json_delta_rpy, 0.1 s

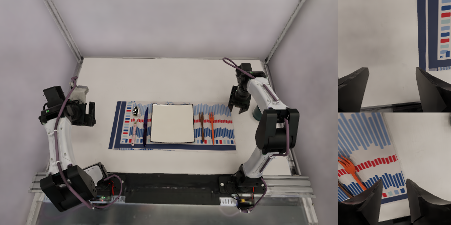R 331 -302 98, 19 -12 -98, -29 -95 6, 36. L 236 381 154, 54 -7 -84, -12 -99 1, 70. Camera -168 5 942, 49 1 -87, 2 -100 0

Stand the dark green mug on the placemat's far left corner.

{"right": {"position": {"x": 5.7, "y": -12.7, "z": 2.0}, "rotation": {"roll": -0.7, "pitch": -2.0, "yaw": -1.7}, "grip": 0.43}}
